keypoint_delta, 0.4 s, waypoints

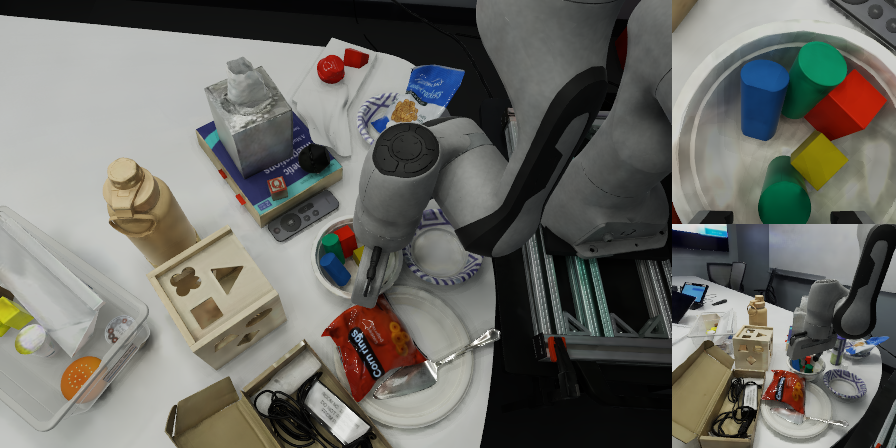R 67 687 290, -4 100 -2, 27 3 96, 44. Camera 777, 1 89 45, 100 -1 0

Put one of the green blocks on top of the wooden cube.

R499522500499501496501501505
